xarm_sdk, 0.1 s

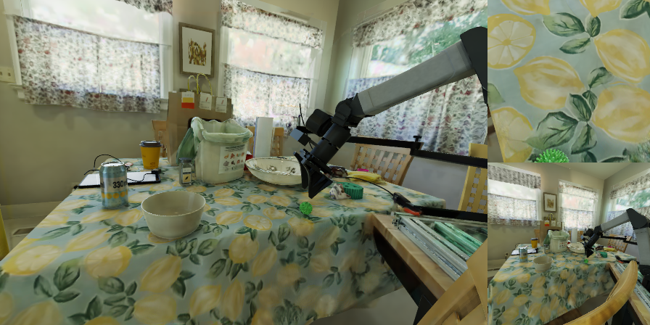R 328 -264 73, 52 2 -85, 18 -98 9, 62. Camera 445 349 276, 14 -97 -22, -99 -16 7
arm.set_servo_cartesian([327.7, -263.8, 73.3, 174.1, -31.0, 13.6])
arm.set_gripper_position(708)

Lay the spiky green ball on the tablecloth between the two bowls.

arm.set_servo_cartesian([334.4, -253.0, 37.5, 177.8, -29.7, 12.7])
arm.set_gripper_position(713)
